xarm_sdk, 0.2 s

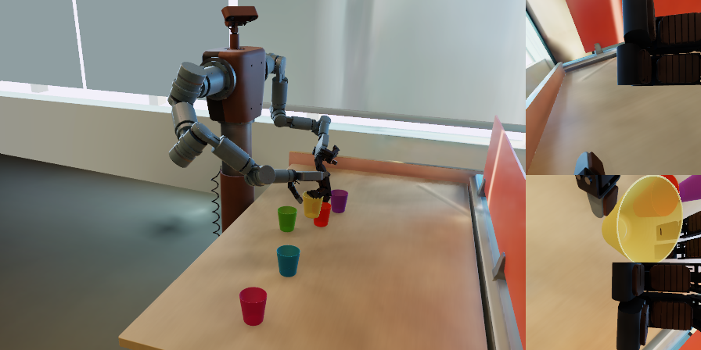R 436 -275 161, 6 -13 -99, -89 -46 0, 65, tips -69 -65 113, -90 -144 119, -65 -153 116, -14 -82 62, 6 -92 53. L 362 368 87, 83 32 -46, 31 -95 -11, 146, tips -81 47 121, -118 210 87, -92 222 82, -12 83 61, 8 92 53. Base. Head -31 54. Camera 892 -1813 842, -37 87 -34, 92 39 0
right.set_servo_cartesian([436.0, -275.1, 160.7, 179.9, -8.3, -62.7])
right.set_gripper_position(379)
right.move_thumb(-68.8, -65.0, 112.7)
right.move_index(-90.1, -144.3, 118.9)
right.move_middle(-64.9, -152.7, 116.1)
right.move_ring(-14.1, -81.7, 61.8)
right.move_little(5.5, -91.8, 53.0)
left.set_servo_cartesian([362.2, 367.8, 86.6, -167.2, -61.5, 6.7])
left.set_gripper_position(845)
left.move_thumb(-81.3, 47.5, 120.7)
left.move_index(-117.8, 210.0, 87.1)
left.move_middle(-92.2, 222.1, 82.5)
left.move_ring(-12.1, 82.5, 61.1)
left.move_little(8.3, 91.8, 52.9)
base.move(0.0, 0.0, 0.0)
head.move(-31.2, 54.4)

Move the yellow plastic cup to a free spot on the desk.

right.set_servo_cartesian([436.5, -275.4, 148.4, 179.9, -8.3, -62.8])
right.set_gripper_position(215)
right.move_thumb(-69.0, -65.1, 112.8)
right.move_index(-90.3, -144.9, 118.9)
right.move_middle(-65.1, -153.1, 116.1)
right.move_ring(-14.1, -81.6, 61.7)
right.move_little(5.5, -91.8, 52.8)
left.set_servo_cartesian([362.2, 367.8, 86.7, -167.3, -61.5, 6.8])
left.set_gripper_position(843)
left.move_thumb(-80.6, 47.0, 120.7)
left.move_index(-118.0, 210.4, 86.7)
left.move_middle(-92.4, 222.4, 82.1)
head.move(-31.1, 54.3)
